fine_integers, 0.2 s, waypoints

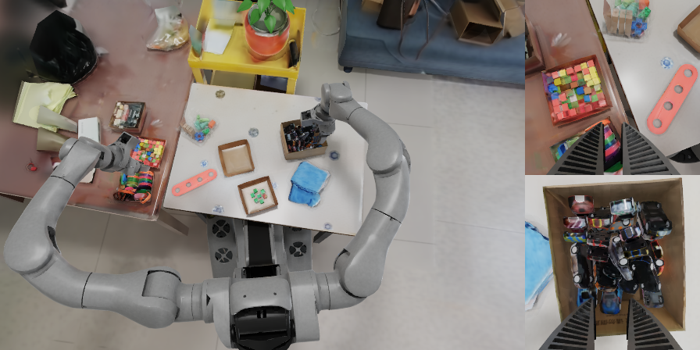R 594 -283 68, 1 0 -100, 100 3 0, 44. L 488 416 151, 21 -14 -97, -54 -84 0, 23. Camera 31 -15 1329, 31 -1 -95, -8 -100 -1
59402,-28263,6757,21841,22499,19,4447,48776,41615,15117,29251,-8506,3783,2254

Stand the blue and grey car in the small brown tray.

59267,-27967,5987,21917,22543,71,4610,48774,41601,15127,29242,-8512,3788,2251
